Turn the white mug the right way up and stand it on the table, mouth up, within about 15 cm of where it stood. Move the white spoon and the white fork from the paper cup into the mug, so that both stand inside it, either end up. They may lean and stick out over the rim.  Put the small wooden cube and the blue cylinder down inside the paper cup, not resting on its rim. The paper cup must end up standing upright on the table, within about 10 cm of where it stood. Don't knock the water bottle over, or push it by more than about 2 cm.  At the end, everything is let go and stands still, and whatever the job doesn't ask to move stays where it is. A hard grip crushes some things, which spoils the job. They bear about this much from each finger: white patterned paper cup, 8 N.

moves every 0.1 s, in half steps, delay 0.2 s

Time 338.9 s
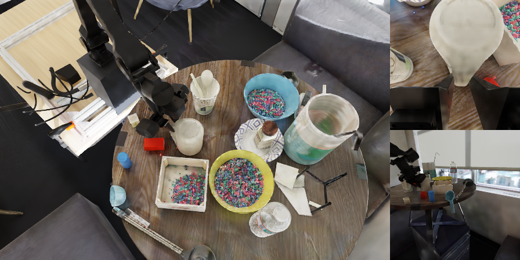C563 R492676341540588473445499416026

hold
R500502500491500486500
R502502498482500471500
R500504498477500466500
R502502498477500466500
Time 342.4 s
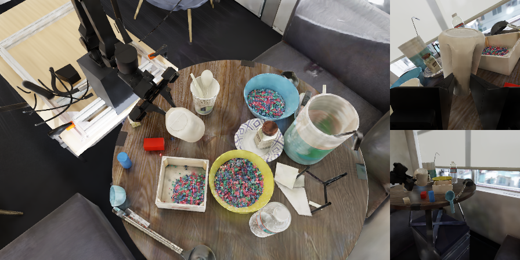C563 R493661344574523437434543438017

R500494498
R500494498
hold
hold
hold
hold
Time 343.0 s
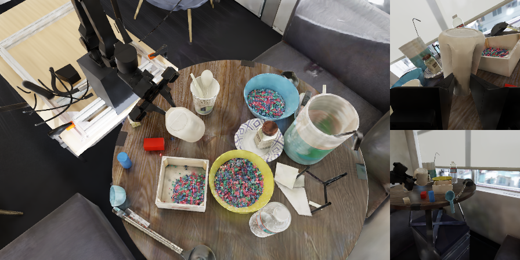C563 R493661344574522437435546440017

R502500500535508471490
R500502500570516442490
R500500500591520424490
R500500500590522426490
R498500500590522428490
R500500500590522426490
R500498498588522425490
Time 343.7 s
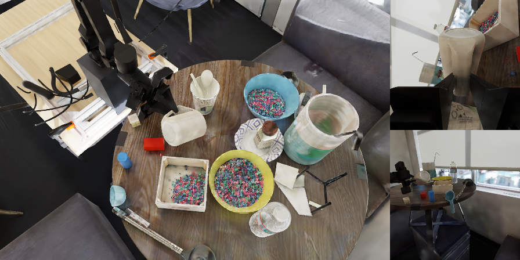C563 R493661344575523438471596500017

R500498498588522425490
R498502500590520426490
R498502500590520426490
R498500500590522426490
R500500500590522426490
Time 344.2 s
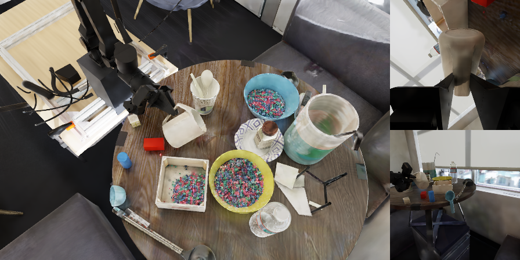C563 R493660343575522438537564567017

R505512495565516445490
R512520492543510464490
R507522495526506485508
R500520500521504497500
R492522507517502508500
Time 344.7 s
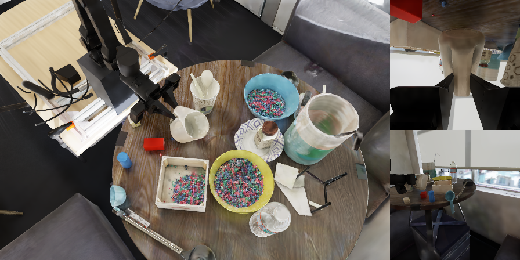C563 R495663343575522438563503578017

R485520511515500514500
R483520513515500518500
R482524515514500520500
R482530515516500520500
R482530515517500518500
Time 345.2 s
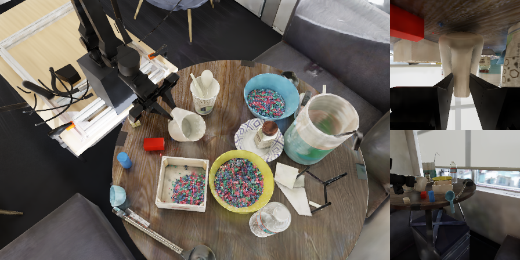C563 R491667345571538441564500577019

R483530513517502518500
R485530513516502520500
R486528509516500520500
R485528511516500520500
R489520506510502512500
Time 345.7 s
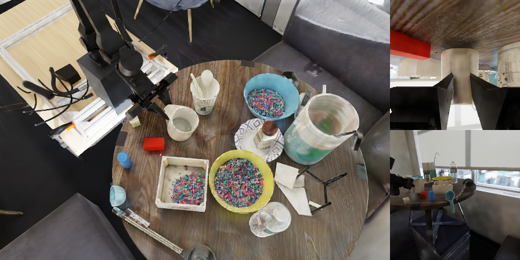C563 R488673348564555447564500577019

R493514505505500505525
R497508503502500502525
R497504503502500500514
hold
R490496508
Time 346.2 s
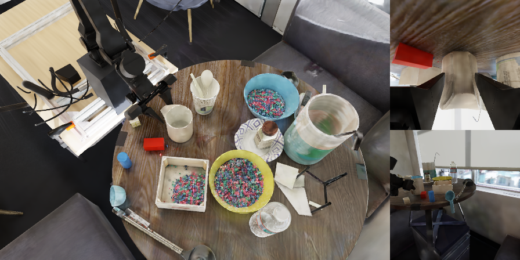C563 R487675349561561450563500577044

R487488513
R482486515
R480486514
R482482515497498512500
R484480515493494521500
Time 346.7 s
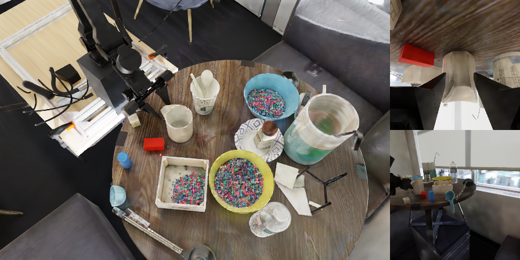C563 R483672352561561449564500577044

R487478513490492525500
R487476512489490522500
R490486506493494515500
R496496501
hold
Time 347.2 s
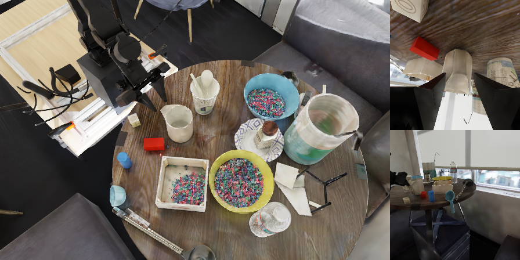C563 R480667355553568449556516581044

hold
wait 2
R504498501500498502500
R513490505495490511500
R526478510487478524500
R537468516478466534500
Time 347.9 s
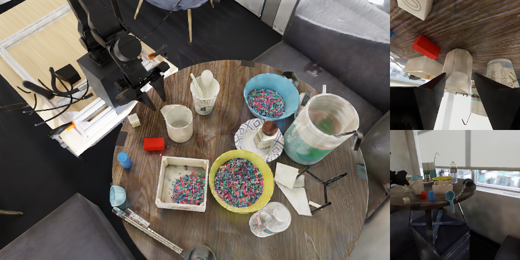C563 R482666355552569450552521583044

R546458524474458541500
R548450531471452547500
R547444539468448550500
R541440544466444552500
R537438547466444550500
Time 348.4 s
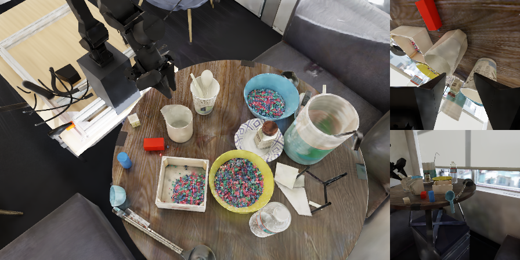C563 R494654362545576453501552585044

R527442547470450544500
R518450541475458538500
R511462533481466529500
R506478520488478518500
R504492509494492507500
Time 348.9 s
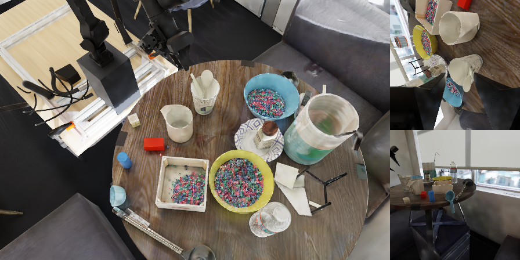C563 R500642372538579452455561565044

hold
hold
hold
hold
R504502501499494506500
